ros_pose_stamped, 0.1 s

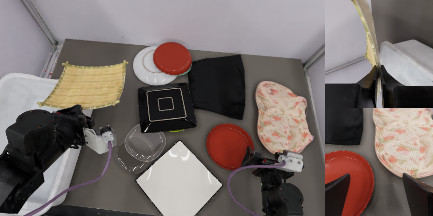R 313 -319 80, 97 -13 -20, -14 -99 -2, 89. L 330 250 254, 81 -22 -54, -56 -3 -83, 6. Camera 124 4 770, 41 4 -91, 10 -99 1
right_pose: {position: {x: 0.3125, y: -0.3190, z: 0.0803}, orientation: {x: 0.771, y: -0.058, z: 0.633, w: 0.036}}
right_gripper: {position: 0.0894}
left_pose: {position: {x: 0.3297, y: 0.2496, z: 0.2543}, orientation: {x: -0.592, y: 0.648, z: -0.404, w: 0.259}}
left_gripper: {position: 0.0058}

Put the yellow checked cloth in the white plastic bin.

right_pose: {position: {x: 0.3126, y: -0.3190, z: 0.0804}, orientation: {x: 0.771, y: -0.058, z: 0.633, w: 0.036}}
left_pose: {position: {x: 0.3123, y: 0.2682, z: 0.2695}, orientation: {x: -0.594, y: 0.655, z: -0.406, w: 0.229}}
left_gripper: {position: 0.0000}
